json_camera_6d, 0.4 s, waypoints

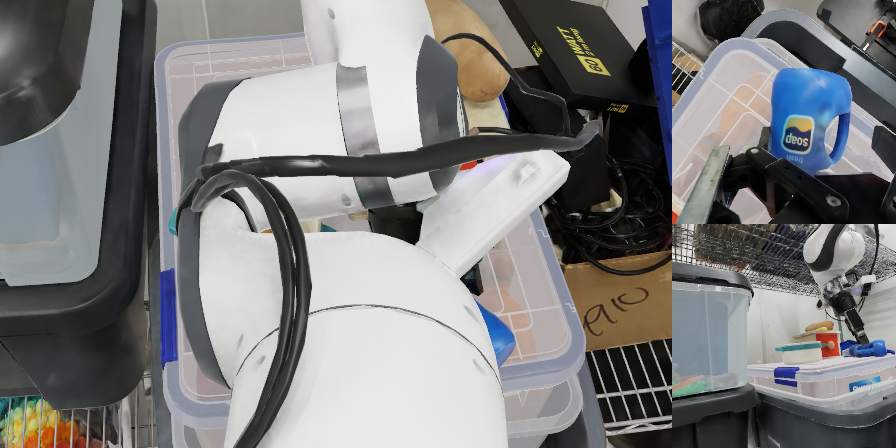R 91 87 839, 23 75 62, -70 57 -43, 88. Camera 1009, 0 -61 -79
{"arm": {"position": [0.091, 0.087, 0.839], "rotation": [0.672, 0.335, -0.660, -0.703, 0.570, -0.426], "gripper": 0.088}}

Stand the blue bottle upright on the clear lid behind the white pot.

{"arm": {"position": [0.092, 0.088, 0.866], "rotation": [0.530, 0.037, -0.847, -0.723, 0.541, -0.429], "gripper": 0.088}}
